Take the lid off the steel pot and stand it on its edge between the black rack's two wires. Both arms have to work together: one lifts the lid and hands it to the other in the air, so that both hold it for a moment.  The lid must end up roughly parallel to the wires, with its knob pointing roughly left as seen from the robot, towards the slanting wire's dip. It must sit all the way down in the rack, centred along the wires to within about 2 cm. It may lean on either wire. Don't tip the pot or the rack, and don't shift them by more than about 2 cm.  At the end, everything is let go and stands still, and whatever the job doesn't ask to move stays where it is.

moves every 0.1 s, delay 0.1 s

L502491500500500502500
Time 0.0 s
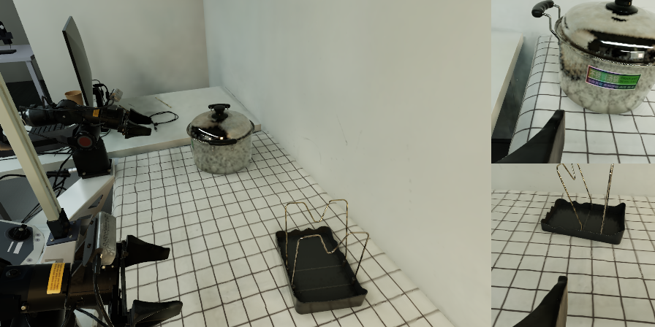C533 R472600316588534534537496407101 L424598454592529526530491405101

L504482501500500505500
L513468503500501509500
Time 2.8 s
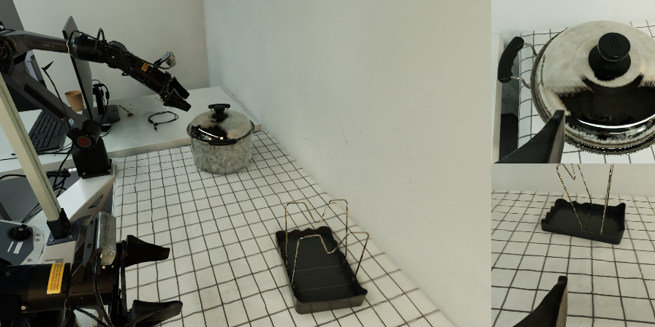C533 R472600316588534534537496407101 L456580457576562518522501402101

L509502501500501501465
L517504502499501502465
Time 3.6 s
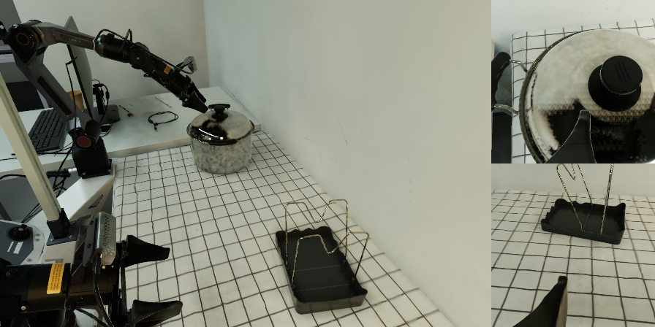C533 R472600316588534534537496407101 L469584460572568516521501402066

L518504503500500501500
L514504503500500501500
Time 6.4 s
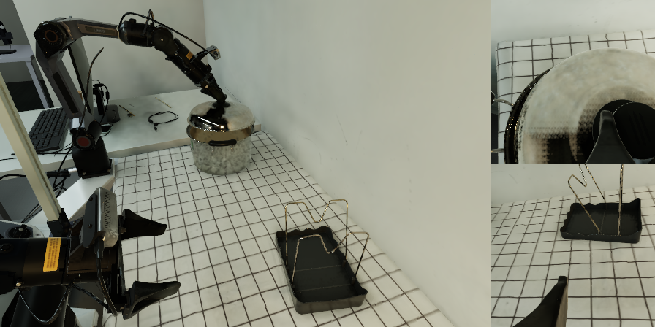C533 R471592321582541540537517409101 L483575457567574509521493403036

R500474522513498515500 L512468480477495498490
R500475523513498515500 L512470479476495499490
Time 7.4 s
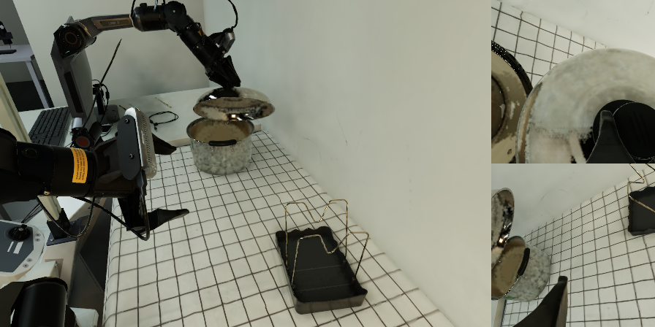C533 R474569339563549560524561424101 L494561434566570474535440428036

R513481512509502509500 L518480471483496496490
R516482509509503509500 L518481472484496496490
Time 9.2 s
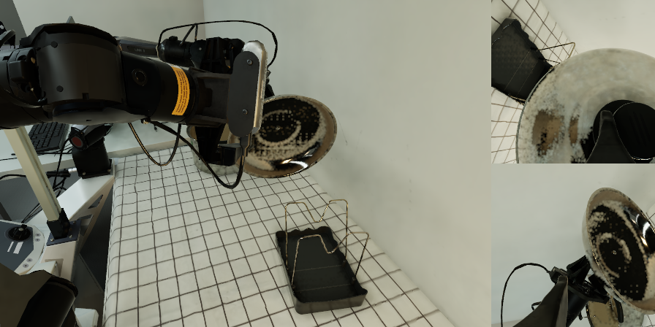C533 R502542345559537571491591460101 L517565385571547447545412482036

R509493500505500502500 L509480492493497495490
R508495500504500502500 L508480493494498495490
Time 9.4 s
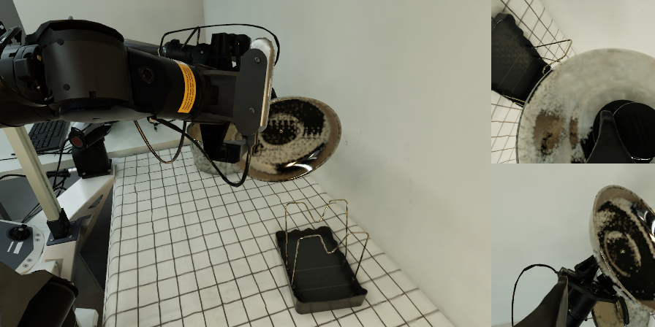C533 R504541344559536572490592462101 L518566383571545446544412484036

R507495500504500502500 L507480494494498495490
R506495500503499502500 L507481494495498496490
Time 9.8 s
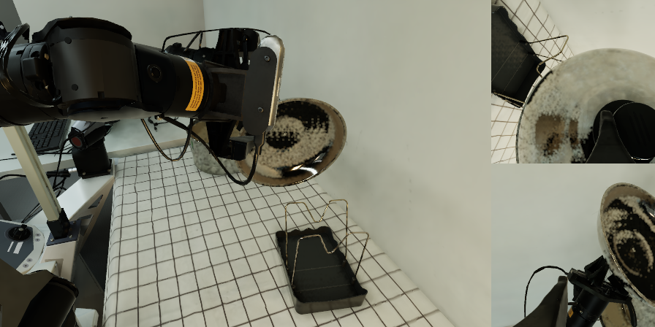C533 R506539344560534573489593465101 L519566380572543445545411488036

R504498500 L505480499497498495490
R502499500 L504480502497498495490
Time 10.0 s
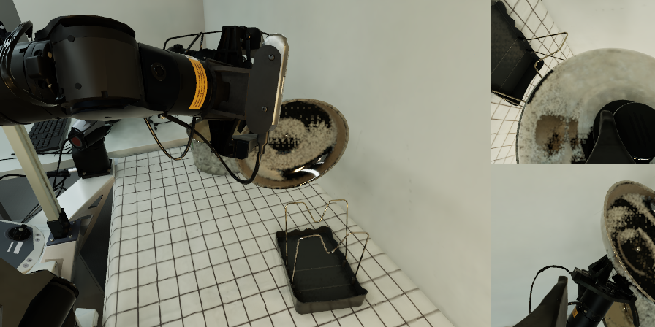C533 R506539344559534573488593466101 L520567379571543445545411489036

L504479503497498495490
L503479503498499495490
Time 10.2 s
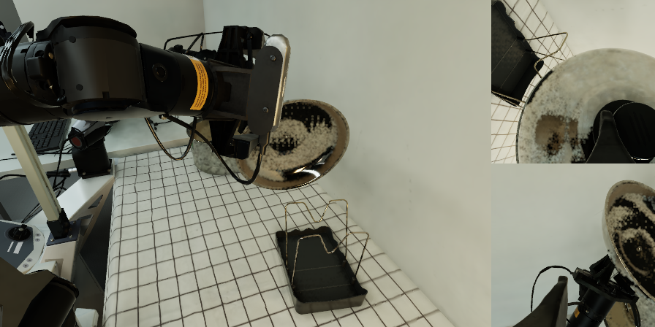C533 R507538344559534573488594467101 L520567379572543445545411489036

L503479503497499495490
L502482503498499496490
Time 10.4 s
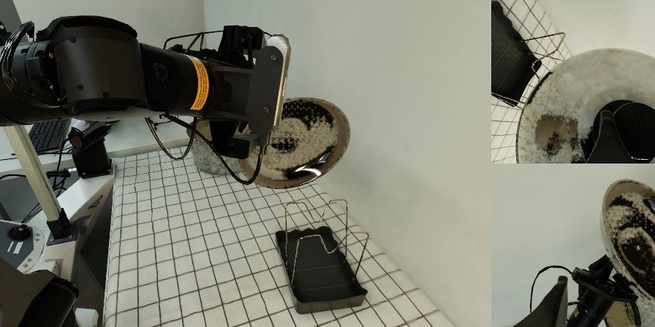C533 R507538344559534573488594467101 L520566379572542445544411490036

L501487503499499497490
L500491502
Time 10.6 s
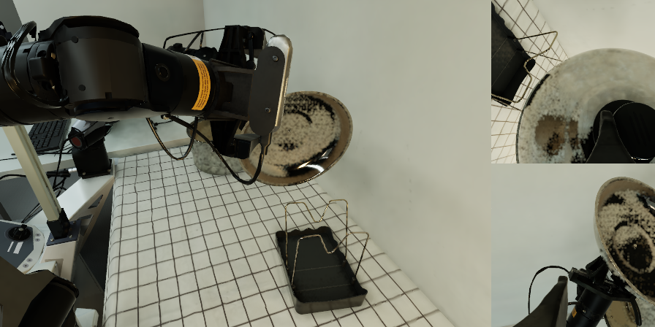C533 R507538344559534574488594467101 L521564378573540445543410491036

L499494502
L499495501
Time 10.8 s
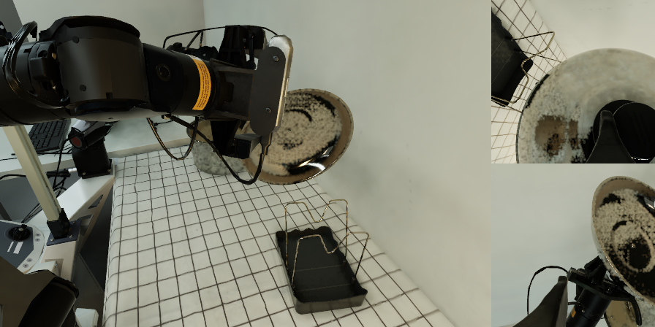C533 R507538344558534574488594467101 L521563378573539445542410492036

L499497501
hold
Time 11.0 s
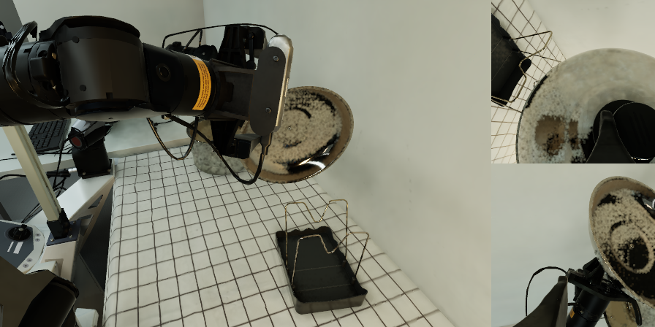C533 R507538344558534574488594467101 L521562379574539445542409492036

hold
hold
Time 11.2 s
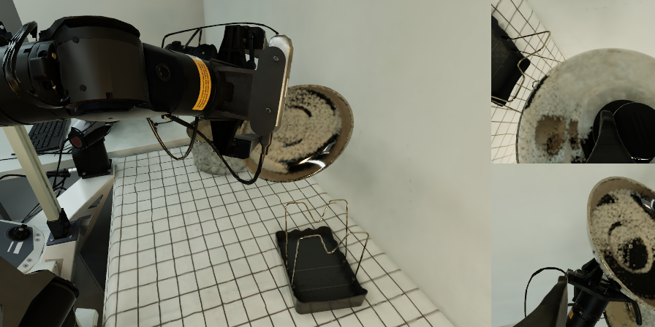C533 R507538344558534574488594467101 L521562379574539445541409492036

hold
R508499504500500500460
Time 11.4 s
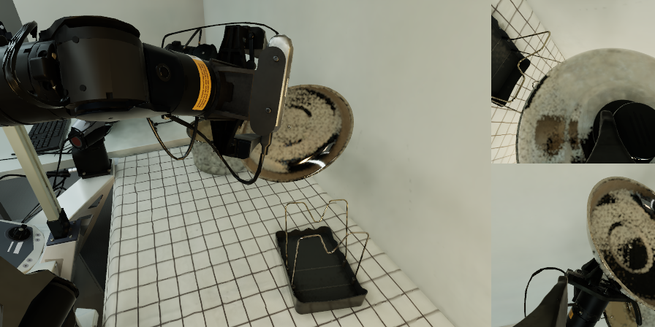C533 R507538344558534574488594467101 L521562379574539445541409492036

R516498508500500499460
R527497514500500499460
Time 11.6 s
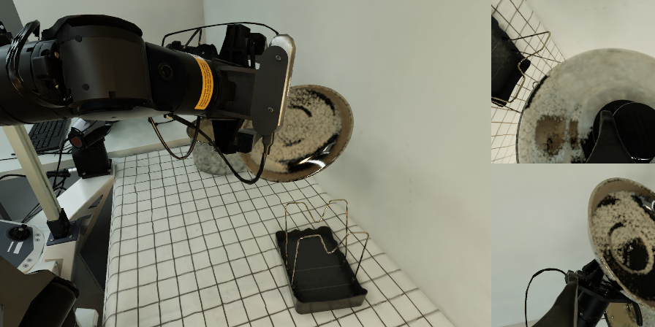C533 R508538345558533574487594468077 L521562379574539445541409492036

R535498518500501499477
R531498515500502499490
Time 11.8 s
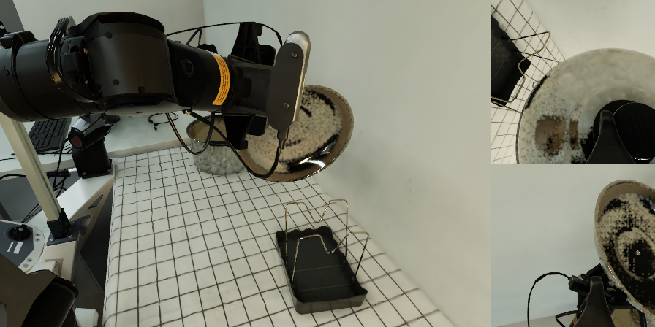C533 R512537347557533575488594468050 L521562379574539445541409492036

R531501516
R532503519
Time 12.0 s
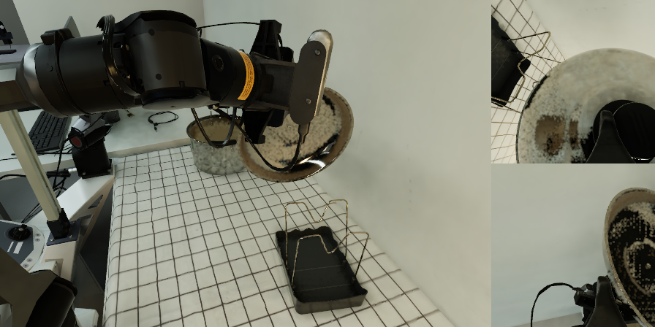C533 R517537350557533575487594469045 L521562379574539445541409492036

R528503517
R525505517
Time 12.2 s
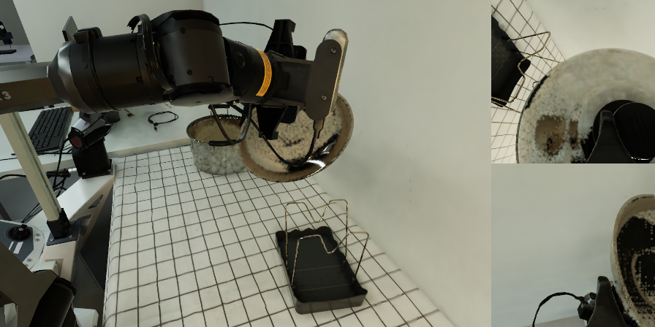C533 R522538354557533575487594469045 L521562379574539445541409492036

R521505516
R518504516
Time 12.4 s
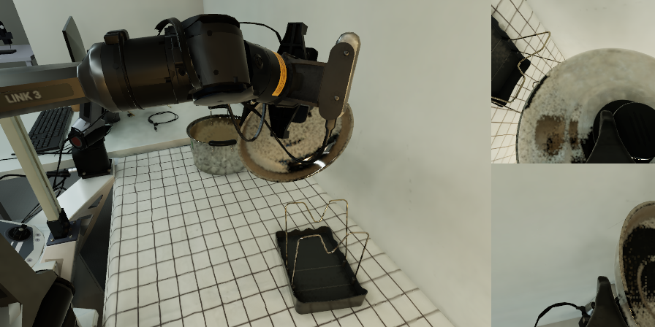C533 R526539356557533575486594469045 L521562379574539445541409492036

R514503512
R512503510
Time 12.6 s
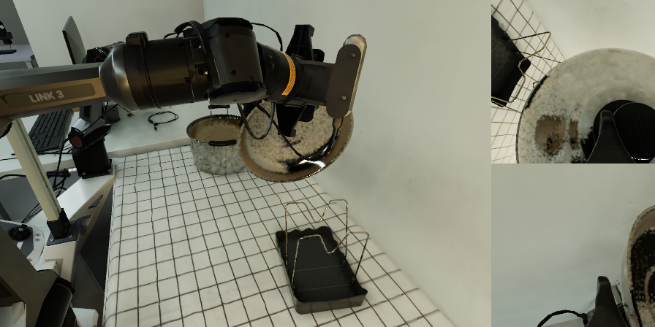C533 R529540359557533575486594469045 L521562379574539445541409492036

R510502508500501498500
R509502507
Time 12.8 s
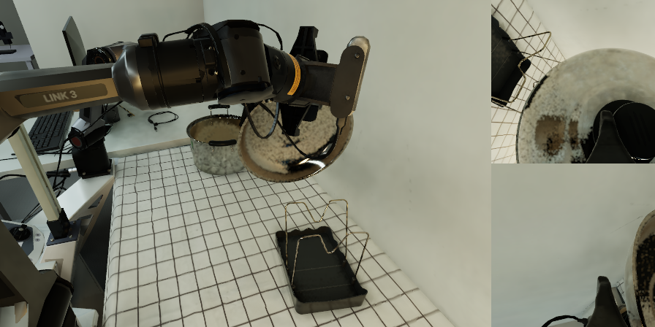C533 R530540360557533575486594469045 L521562379574539445541409492036

R508502507
R507500508
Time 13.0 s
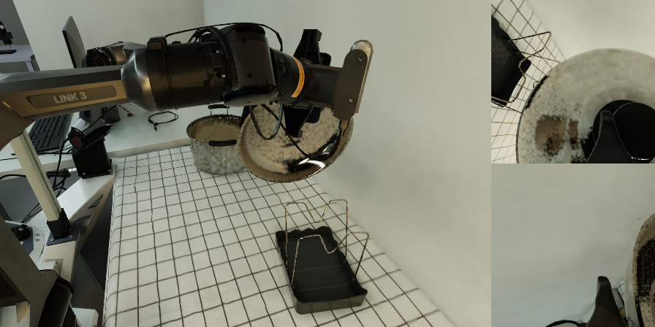C533 R532542362557533575485594469045 L521562379574539445541409492036

R506499507
R506499507
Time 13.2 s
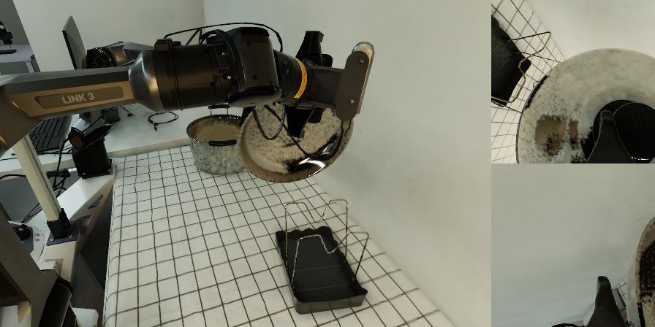C533 R533542363557533575486594469045 L521562379574539445541409492036

R504499505499501498460
R503498503499501498460
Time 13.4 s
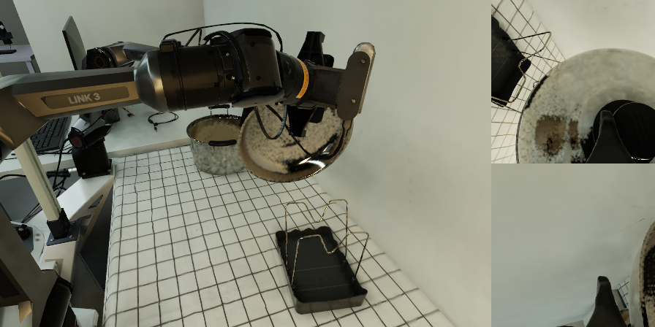C533 R533543364557533575486594469037 L521562379574539445541409492036

R502498501499501498470
R502499500499501498490
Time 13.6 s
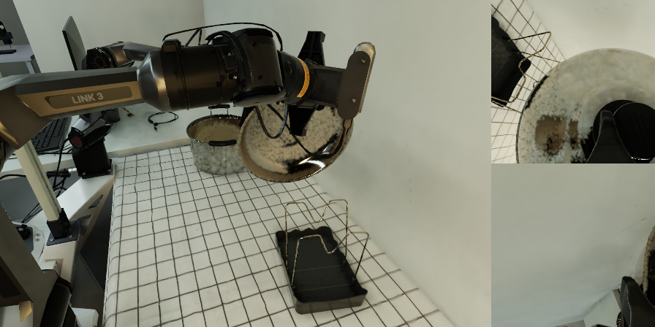C533 R533542364557533575485594470008 L521562379574539445541409491036

R502499500498501497494
R502498500498501497494
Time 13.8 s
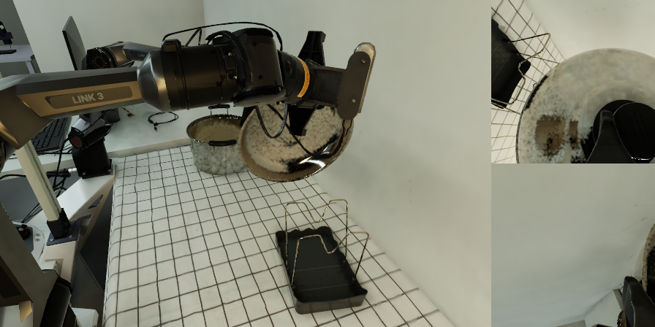C533 R533542364557533575485594470006 L521562379574539445541409491036

R502499500499501497494
R501499499499501497494
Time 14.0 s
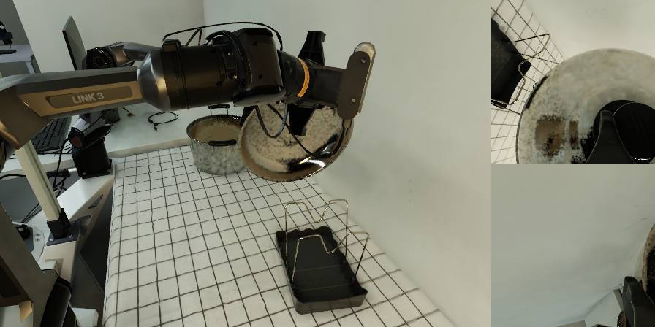C533 R533542365557533575485594470006 L521562379574539445541409491036

R501499499499501497494
R501499498
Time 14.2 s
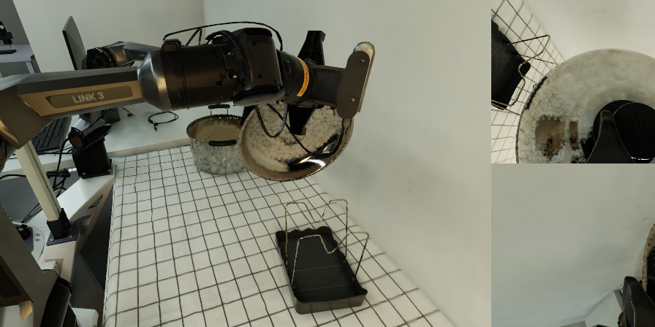C533 R534542365558533575485594470006 L521562380574539446540409491036

R501499498
R501499498
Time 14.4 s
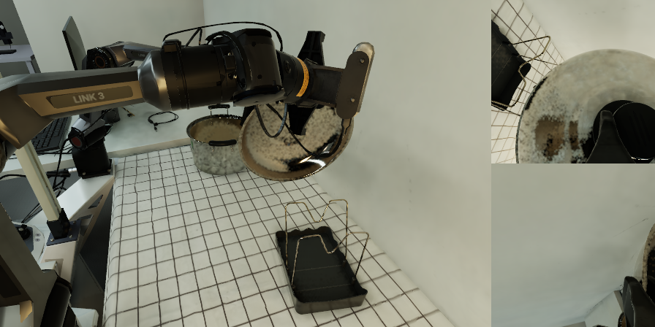C533 R534542365558533575485594470006 L521562380574539446540409491036

R500499498
hold
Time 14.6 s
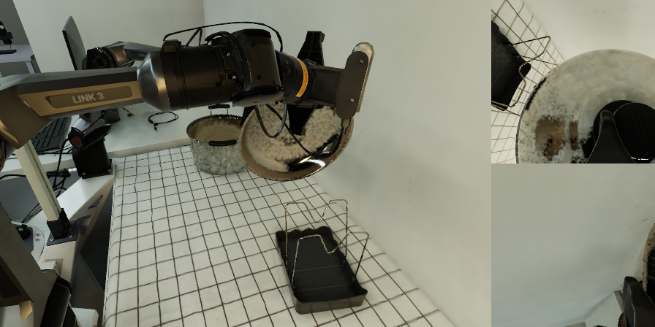C533 R534542365558532575486594470006 L521562380574539446540409491036

hold
hold
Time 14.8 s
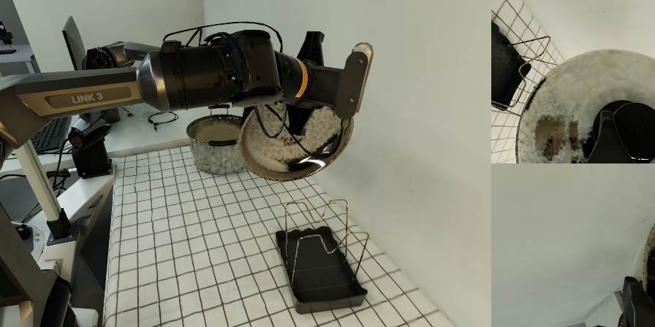C533 R534543365558532575486594470006 L521562380574539446540409490036

hold
L500500499499500501534
L500500499499500501534
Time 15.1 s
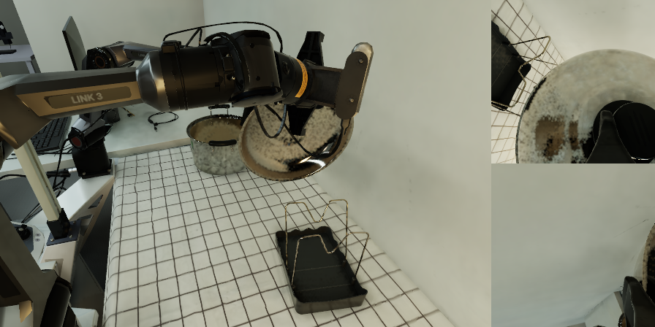C533 R534542365558532575487594470006 L521562380574539446541409491039

L500500499499500500529
R498498501504501506494 L500504500503501499508
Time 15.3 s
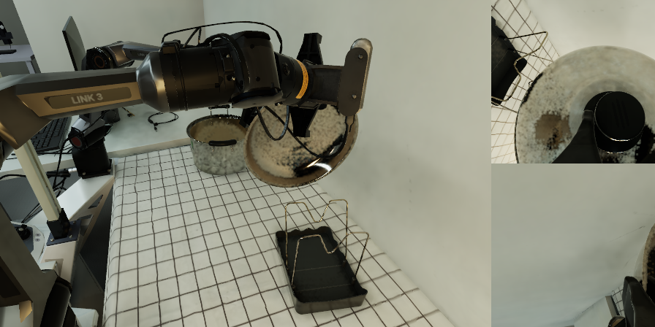C533 R534543364559533573493593464006 L521560379575538445542409496065

R497497502505501507494 L501507501504502499500
R497497502505501506494 L501507501504501499500
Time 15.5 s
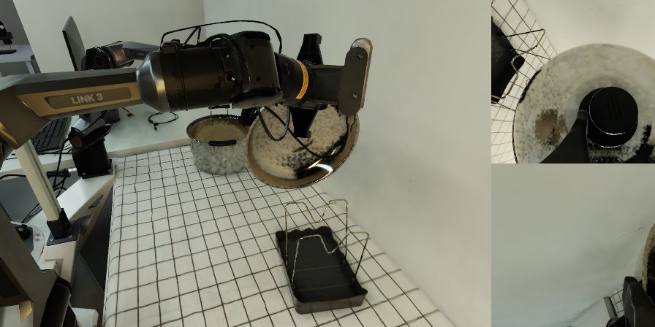C533 R534543364560533573492593465006 L521560379575537445542409496069

R498497502504500505494 L501506501503501499500
R498498502503499503494 L494503507
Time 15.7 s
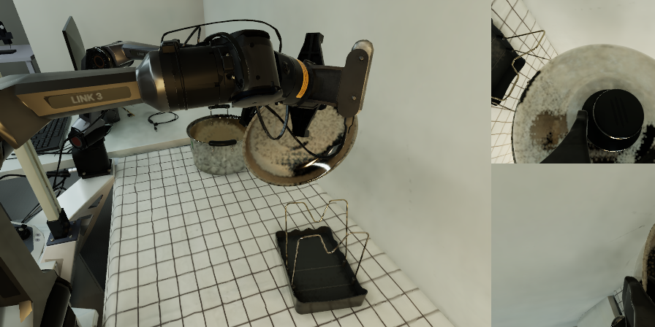C533 R534543364560533573490594466006 L521560379575537445541409494069

R499498502 L487500512
R502500498 L477493518
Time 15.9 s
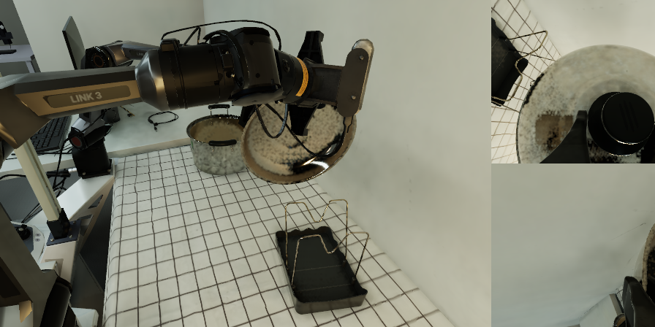C533 R534542364559533574488594468006 L519561379574538445541409492069

R506501494 L472485525
R507500493 L474484523
